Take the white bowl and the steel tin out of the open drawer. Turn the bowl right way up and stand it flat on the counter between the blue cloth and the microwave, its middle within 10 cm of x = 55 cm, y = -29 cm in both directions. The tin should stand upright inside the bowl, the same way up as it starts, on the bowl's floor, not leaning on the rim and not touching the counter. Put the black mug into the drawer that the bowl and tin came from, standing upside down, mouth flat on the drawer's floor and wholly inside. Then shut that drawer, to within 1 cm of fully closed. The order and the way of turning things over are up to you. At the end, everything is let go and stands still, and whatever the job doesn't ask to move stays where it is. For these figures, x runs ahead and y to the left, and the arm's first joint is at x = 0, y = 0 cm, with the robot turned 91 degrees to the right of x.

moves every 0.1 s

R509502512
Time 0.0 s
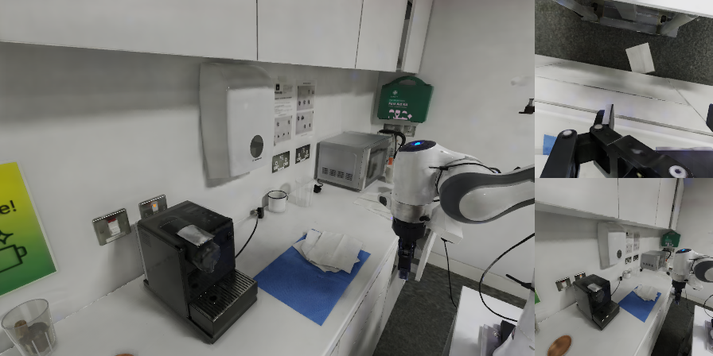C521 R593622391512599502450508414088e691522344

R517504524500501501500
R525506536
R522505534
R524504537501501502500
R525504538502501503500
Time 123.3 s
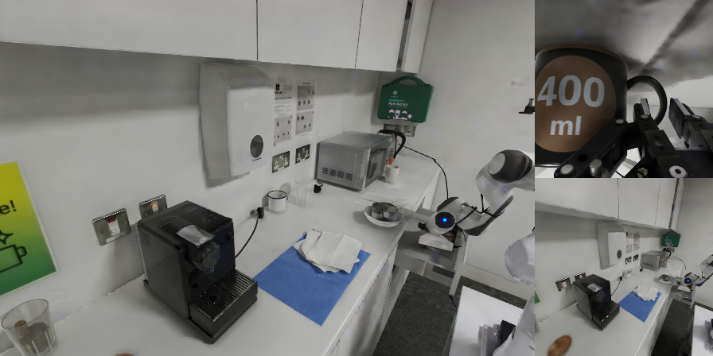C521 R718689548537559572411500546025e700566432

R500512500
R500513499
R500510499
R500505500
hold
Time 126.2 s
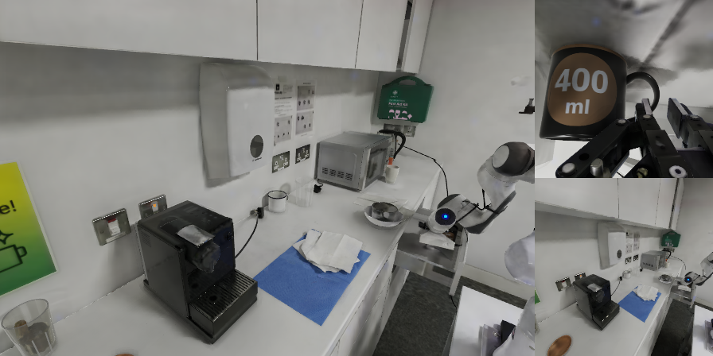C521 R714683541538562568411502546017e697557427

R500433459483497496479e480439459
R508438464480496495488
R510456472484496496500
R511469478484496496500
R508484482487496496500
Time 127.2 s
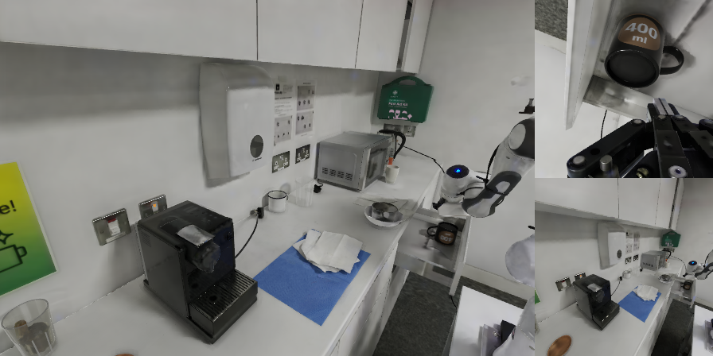C521 R721655530536581546409521535001e690536412

R516492478486494498500
R521492472483492500500
R525491467480489502500
R531493462478486506500
R534494459479483508500
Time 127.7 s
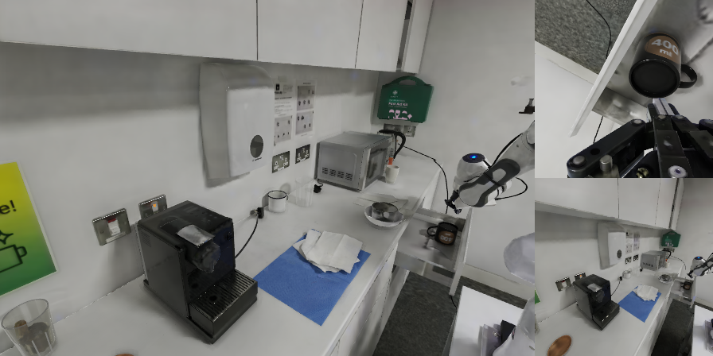C521 R730649523528590534405522520001e696533405

R533500459481481511500
R530505459483479512500
R524512464487478514500
R519517470491477515500
R513525478496476517500e541517488
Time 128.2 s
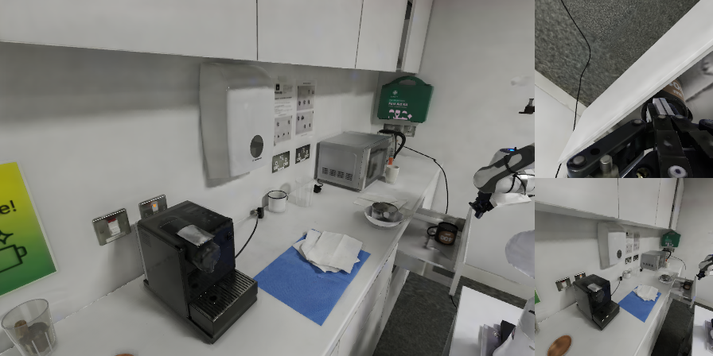C521 R743649510508597525401510494001e706533396

R509531485499476518500e546523490
R504535492503477518500
R500537498507477518500
R497537504510478518500
R496537507513479518500
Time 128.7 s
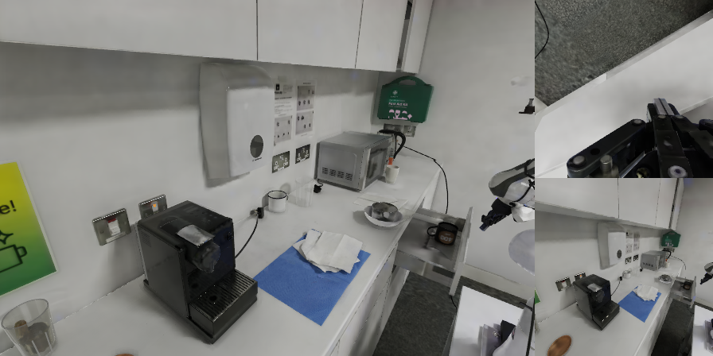C521 R746662504484595528406494467001e721541391

R496534511514481517500
R497529513514484516500
R497523514513486514500
R497513514510490511500
R497508513508492510500
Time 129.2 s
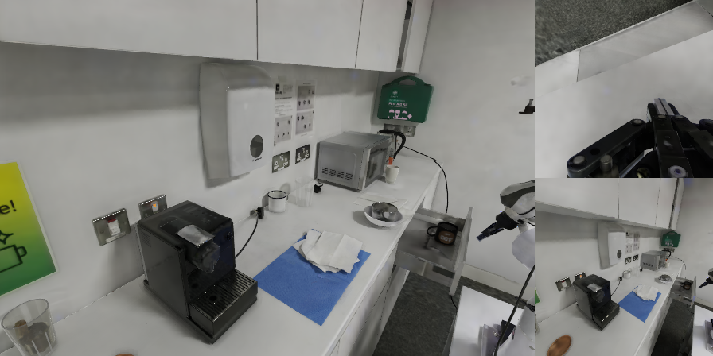C521 R745674504467587536414487450001e736555387

R497504511507492509500
R498502509506492508500
R498502507506493508500
R499503506505493508500
R499503505505493508500
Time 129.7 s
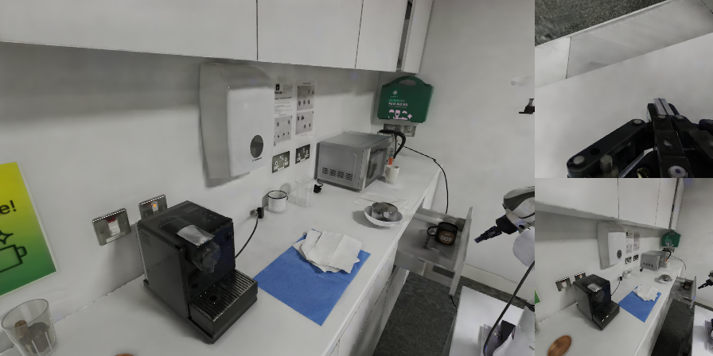C521 R745678505460583538418486444001e740562386

R499502506505493508500
R500499506504495507500
R500496506503497506500
R500494505503497505500
R499492504502497504500
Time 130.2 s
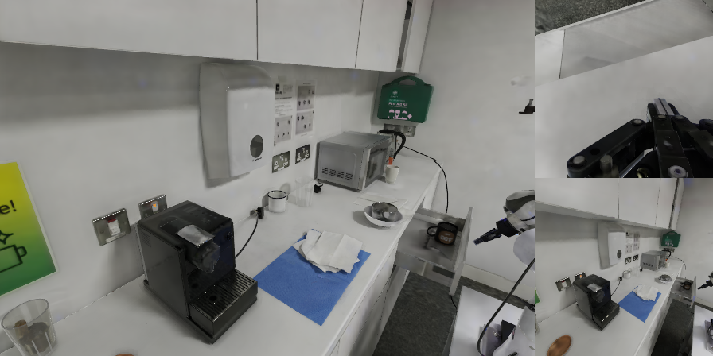C521 R745680506456581539421485441001e743566385

R499492503502498504500
R500492503501498504500
R501494502501498503500
R501497501
hold
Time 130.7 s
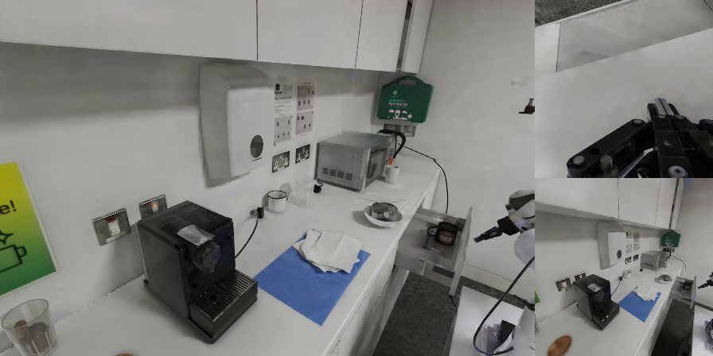C521 R745678507453579539422484439001e744567384

R499502500
R498502500
hold
hold
hold
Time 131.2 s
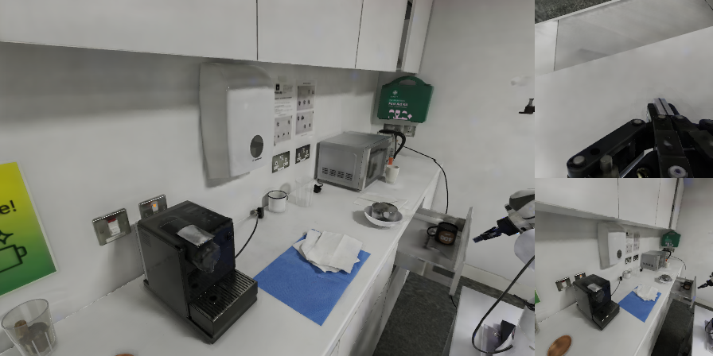C521 R744678507452578540423483439001e744569384

hold
hold
R497500502
R494500505
R490500508
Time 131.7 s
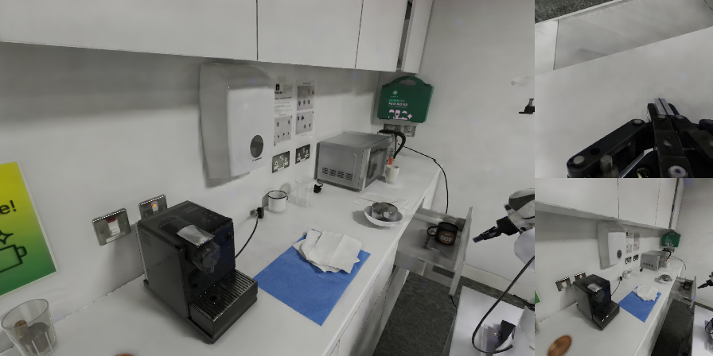C521 R744678507452578539423484438001e744568384

R488501510
R484501513
R482501517
R476501524
R468501531500503499500
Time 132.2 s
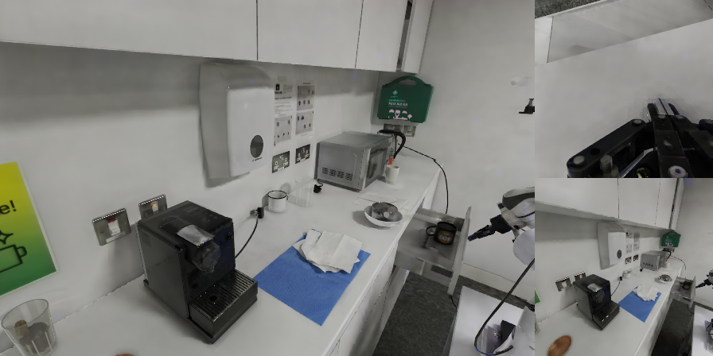C521 R739678510451579538424483437001e743568387

R471501529500503499500
R465501533500503500500
R462501536500503500500
R468502532500503500500
R465502534500503500500
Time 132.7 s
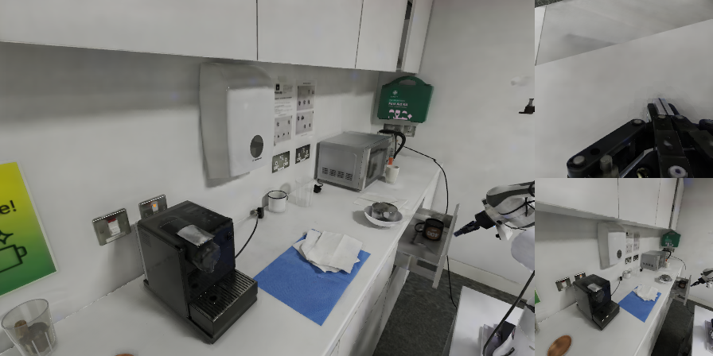C521 R728678519452579537424483437001e740569394

R463503536500504500500
R469503532501504500500
R466503535501504500500
R464503537501503501500
R469503533501503501500
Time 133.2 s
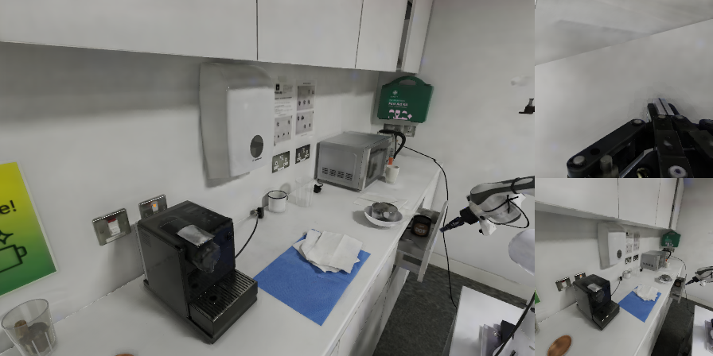C521 R717677528452579537424484437001e736569402

R466504535501504501500e482506531
R463504537501504501500e479506532
R468504533501504501500
R468503533500504501500
R471503531500504501500
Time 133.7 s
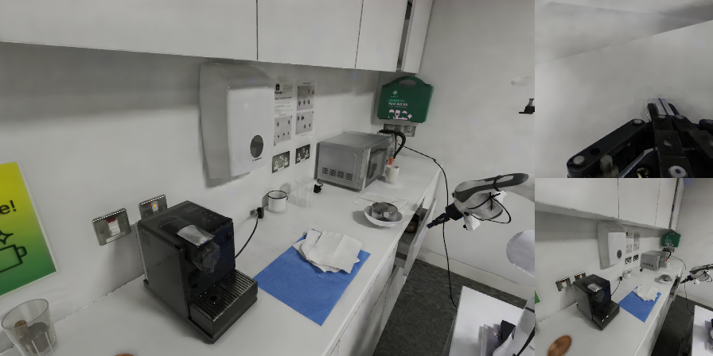C521 R706677537452580537425484436001e731571410

R477503526500505501500
R480503524501505501500
R483503521501505502500
R485503520501505502500
R489503516501505502500
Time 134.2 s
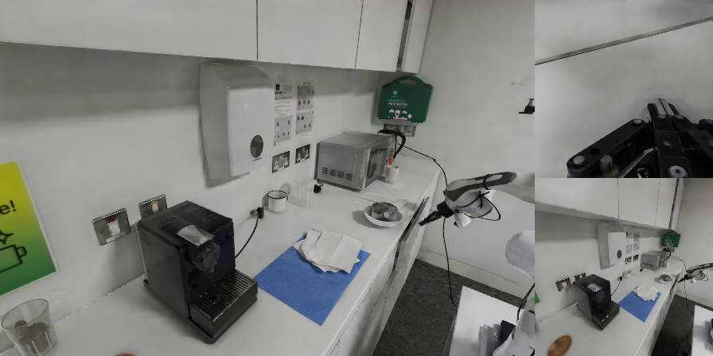C521 R700677542452580537425484436001e728572415

R489503516501504502500
R490503516501504501500
R490504516501505501500
R489503516501505501500
R488503517501505502500
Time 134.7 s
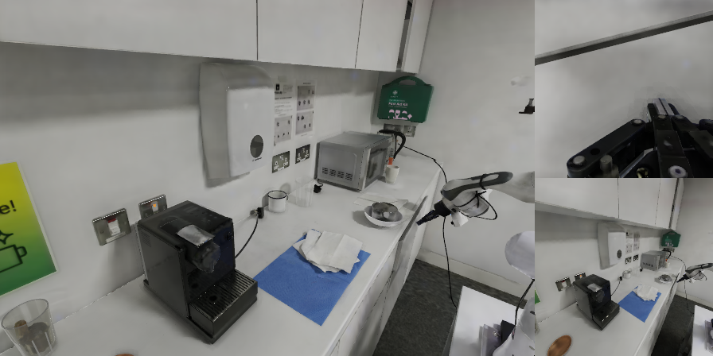C521 R698678544452580537425484436001e726572417

R488503517501505502500
R490503515501504502500
R492503513501504502500
R494503512501504502500
R496503510501505501500
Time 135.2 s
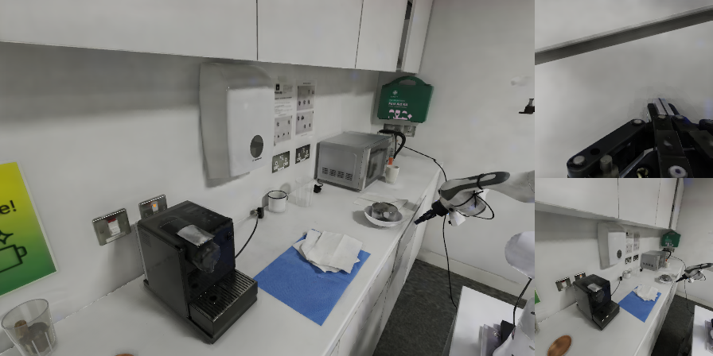C521 R696678546452580537425484436001e725573418

R496503510501505501500
R496503510501505501500
R496503509501504501500
R496502507
R498501505
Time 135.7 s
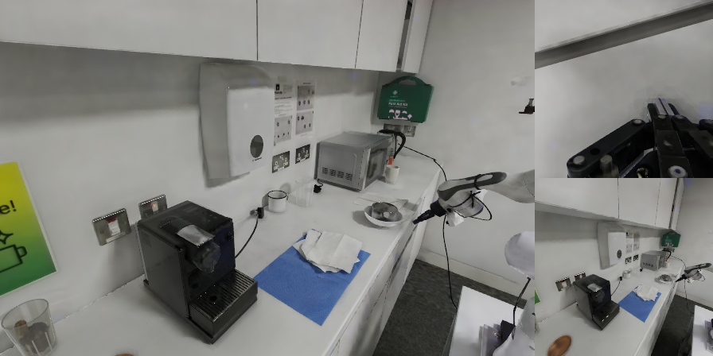C521 R695678548453579539422484439001e724573419

R500500502
hold
hold
R510494492500500500540
R520488484500500500540
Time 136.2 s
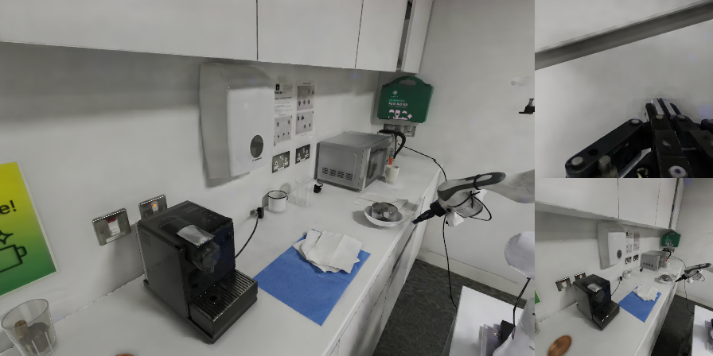C521 R696678548453579540422484440008e725573419

R530476474500499501540
R538465464500499500540
R543455454499497500540
R543450444497496499540
R529462449496495498540
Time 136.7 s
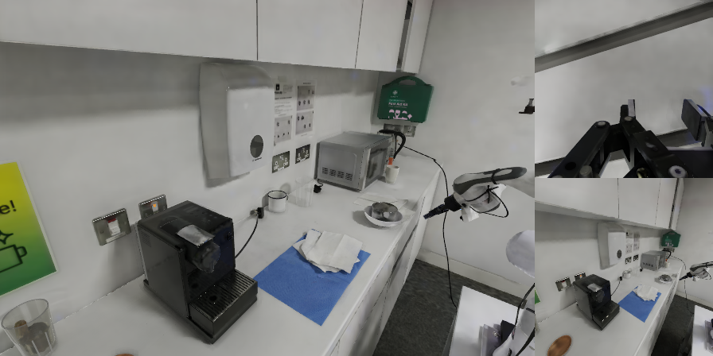C521 R710666544453576544420484443054e730569411

R514477457496494498539
R501491465496494498530
R495499472496494498521
R496501475496495498512
R499500476497495498500
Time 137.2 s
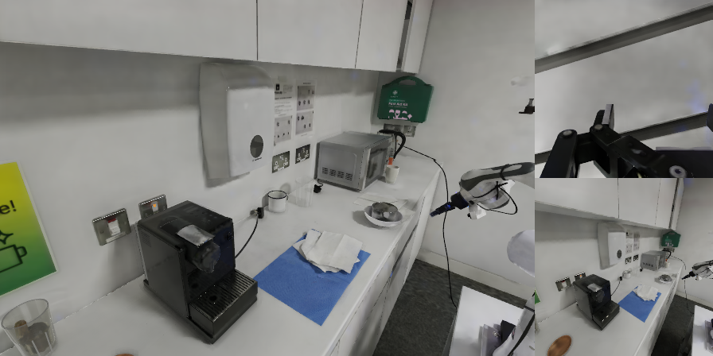C521 R711663539453577542421484441088e731564406

R502498478497496498500
R504497483498497499500
R503497489
R500498496
R497499501
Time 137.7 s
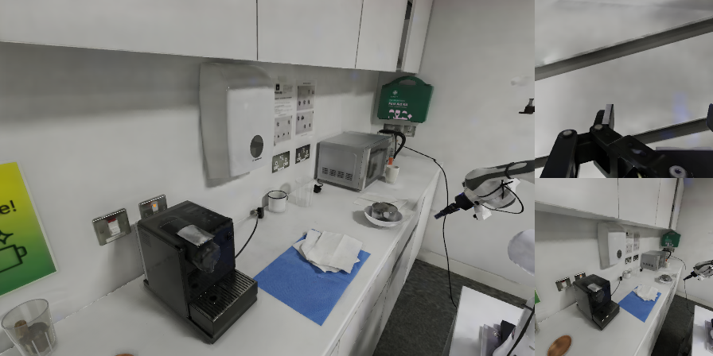C521 R712662534453579539422484439088e731560403

R497500504
R498501504
R500501504
R500501504
R500501504
R500501504
R500501504
R500501504
R500501504
R500501504
R501501504
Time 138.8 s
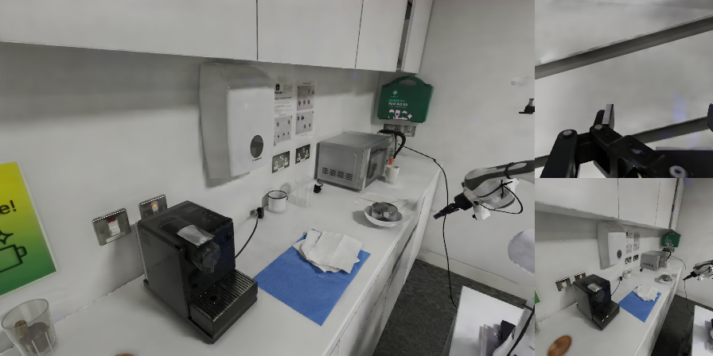C521 R711662534452579539423483439088e731560403

R501500504
R501500504
R501500503
hold
hold
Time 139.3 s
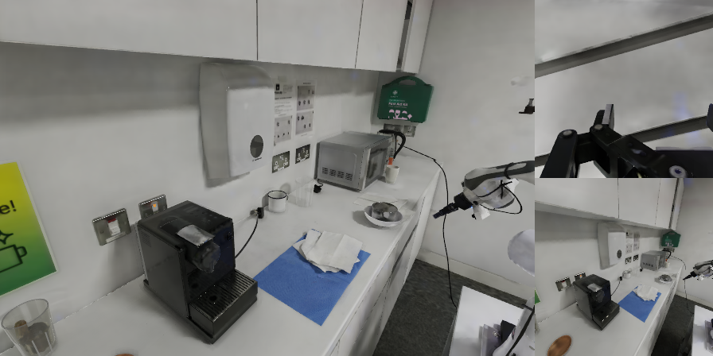C521 R711662535452578539423483439088e731561404

hold
hold
hold
hold
hold
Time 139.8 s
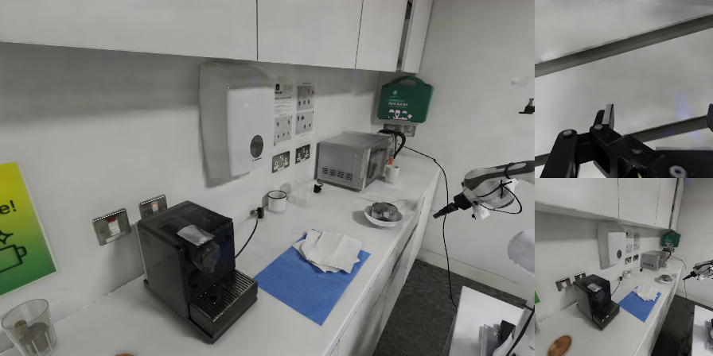C521 R711662535452578539423483439088e731561404

done
